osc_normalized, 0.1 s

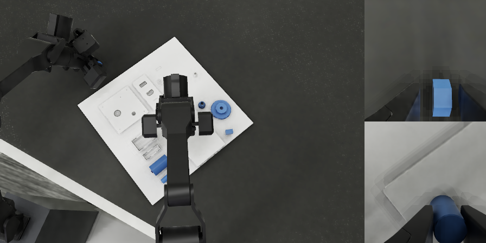R 404 -82 48, 16 7 -99, 39 -92 0, 12. L 522 235 27, 43 -25 -87, -51 -86 -1, 21. Camera 185 -180 897, 27 11 -96, 34 -94 -1

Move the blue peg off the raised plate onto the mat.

[0.000, 0.000, 0.033, 0.000, 0.000, 0.000, 0.84, -0.001, 0.003, 0.042, 0.000, 0.000, 0.000, 0.49]
